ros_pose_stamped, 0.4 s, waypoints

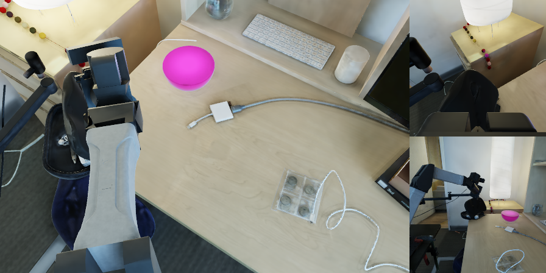R 395 436 196, 34 80 -50, 86 -48 -18, 0. Camera 152 23 774, 43 26 -87, 51 -86 0
pose: {position: {x: 0.3953, y: 0.4356, z: 0.1959}, orientation: {x: -0.768, y: -0.399, z: -0.386, w: 0.320}}
gripper: {position: 0.0000}

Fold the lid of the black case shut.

pose: {position: {x: 0.3990, y: 0.4742, z: 0.1633}, orientation: {x: -0.775, y: -0.385, z: -0.334, w: 0.374}}
